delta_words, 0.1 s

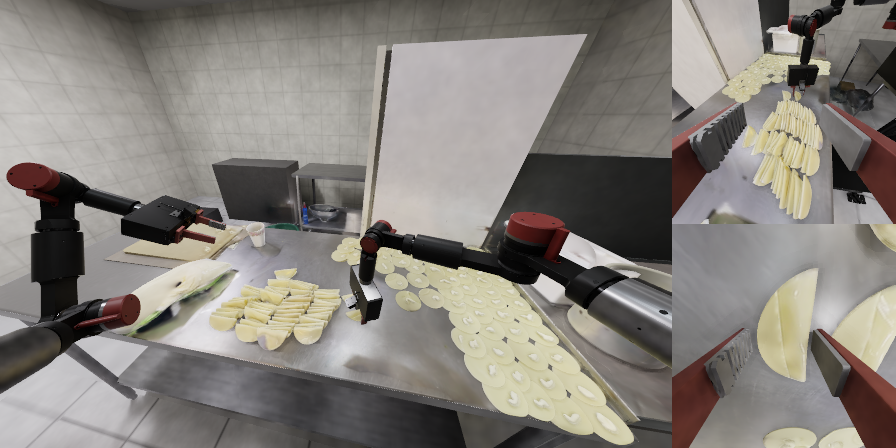R 84 573 395, -1 100 3, -26 -3 97, 48. L -328 276 432, 89 43 11, 12 -1 -99, 60. Base. Camera 583, 0 50 87, 100 0 0

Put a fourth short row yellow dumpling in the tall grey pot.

R down 1 away 1 tipaway 0 close 2 L right 0 tipaway 0 close 1
